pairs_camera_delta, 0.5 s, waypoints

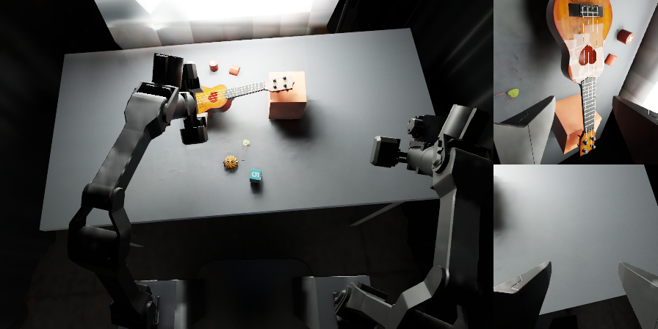R 364 -28 725, 8 -17 98, 99 13 -6, 60. L -114 -158 804, 31 -23 92, -14 -97 -19, 52. Camera 866, -2 -34 -94

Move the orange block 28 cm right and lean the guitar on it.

R: position x=-1 y=+0 z=+0 rotation rx=-0.2 ry=-0.1 rz=-0.1 grip=+1 | L: position x=-101 y=+66 z=-74 rotation rx=+2.9 ry=-9.8 rz=+1.2 grip=+1
